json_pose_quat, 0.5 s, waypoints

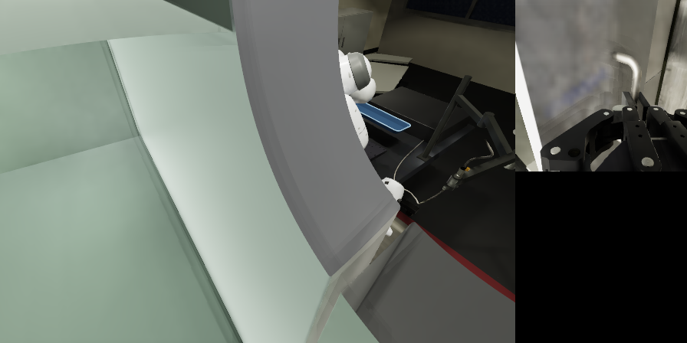R 332 419 75, 66 13 -74, -75 7 -65, 8. Camera 886 615 957, -45 -61 -66, -80 60 0
{"arm": {"position": [0.332, 0.419, 0.075], "rotation": [0.301, -0.652, 0.667, -0.196], "gripper": 0.008}}

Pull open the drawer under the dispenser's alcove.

{"arm": {"position": [0.264, 0.426, 0.076], "rotation": [0.293, -0.655, 0.670, -0.190], "gripper": 0.000}}
